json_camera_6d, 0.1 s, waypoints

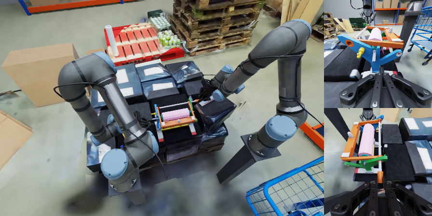R 286 -62 1234, -51 61 61, -23 -78 59, 19. L -74 125 1195, 85 15 51, 22 78 -59, 0. Camera 1146, -1 -61 -79
{"right": {"position": [0.286, -0.062, 1.234], "rotation": [-0.828, -0.159, -0.538, -0.232, -0.777, 0.586], "gripper": 0.019}, "left": {"position": [-0.074, 0.125, 1.195], "rotation": [0.486, -0.610, -0.626, 0.218, 0.778, -0.589], "gripper": 0.000}}

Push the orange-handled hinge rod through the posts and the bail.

{"right": {"position": [0.287, -0.063, 1.234], "rotation": [-0.827, -0.158, -0.539, -0.233, -0.777, 0.585], "gripper": 0.000}, "left": {"position": [-0.072, 0.126, 1.198], "rotation": [0.486, -0.610, -0.626, 0.217, 0.778, -0.590], "gripper": 0.000}}
